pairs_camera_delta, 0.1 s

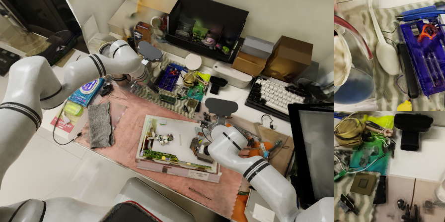R 181 53 756, 9 -8 99, 98 19 -8, 36. L -65 -101 814, 17 16 97, 79 57 -23, 34. Camera 752, 0 -38 -92

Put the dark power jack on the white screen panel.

R: position x=-3 y=-4 z=+1 rotation rx=+0.1 ry=-0.2 rz=-0.2 grip=+1 | L: position x=+5 y=-3 z=+0 rotation rx=-0.1 ry=+0.4 rz=+0.2 grip=-1
